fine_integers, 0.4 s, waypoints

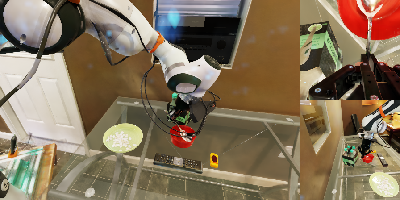R 672 131 86, -11 39 -91, -95 -32 -2, 9. Camera 338 -379 544, 33 80 -51, 93 -38 1
67200,13122,8602,-23139,16551,4726,864

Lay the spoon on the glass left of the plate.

60314,21476,12201,-24251,17448,2991,0
